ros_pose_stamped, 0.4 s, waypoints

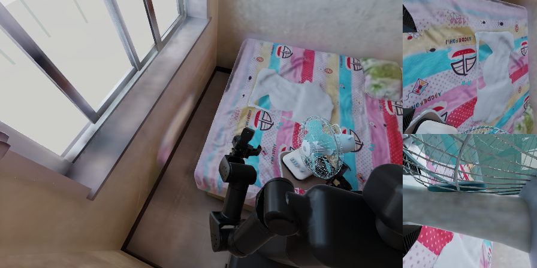R 494 -51 77, 74 65 -20, 65 -76 -4, 66. L 367 330 278, 77 -24 -59, -27 -96 4, 94. Camera -152 385 1164, 47 20 -86, 32 -95 -4
right_pose: {position: {x: 0.4938, y: -0.0514, z: 0.0772}, orientation: {x: -0.731, y: -0.260, z: -0.586, w: 0.233}}
right_gripper: {position: 0.0663}
left_pose: {position: {x: 0.3671, y: 0.3299, z: 0.2784}, orientation: {x: 0.884, y: -0.113, z: 0.446, w: 0.078}}
left_gripper: {position: 0.0944}

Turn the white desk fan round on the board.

right_pose: {position: {x: 0.4900, y: -0.0633, z: 0.0774}, orientation: {x: -0.761, y: -0.155, z: -0.612, w: 0.150}}
right_gripper: {position: 0.0259}
